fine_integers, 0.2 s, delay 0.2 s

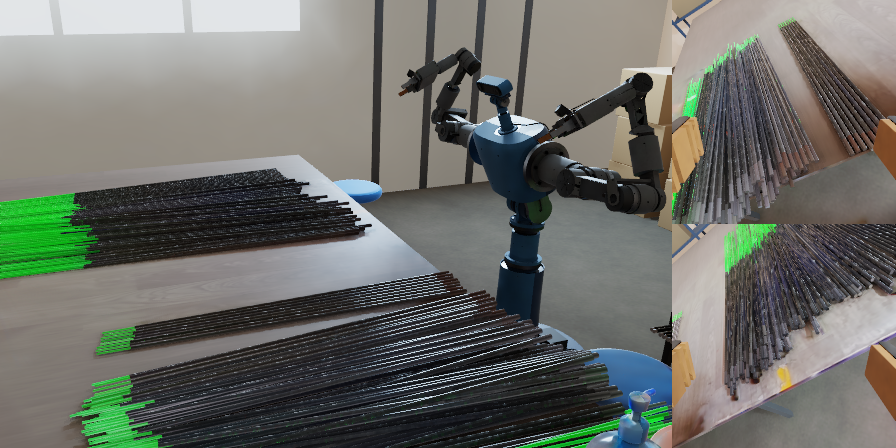R 298 -490 430, 89 3 -45, -23 -83 -51, 68. L 336 496 439, 90 -2 -43, -22 -89 -41, 68. Base. Camera 1349 1804 770, -30 -89 -34, -95 32 0
29812,-49029,42956,-23211,6921,-14178,6800,33596,49578,43943,-23967,6033,-15317,6800,0,0,0

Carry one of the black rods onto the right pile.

29812,-49028,42956,-23211,6921,-14179,6800,33611,49557,43972,-23953,6020,-15331,6800,1594,-1155,-51
